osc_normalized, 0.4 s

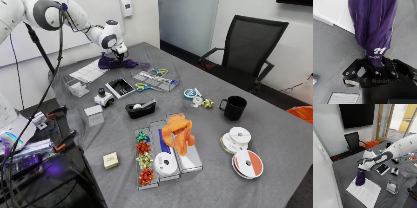R 684 393 21, 11 27 -96, 70 66 27, 50. Camera 262 -714 603, 41 62 -67, 81 -59 -5

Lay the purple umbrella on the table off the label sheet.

[0.048, 0.114, 0.306, 0.012, -0.015, -0.070, 0.78]
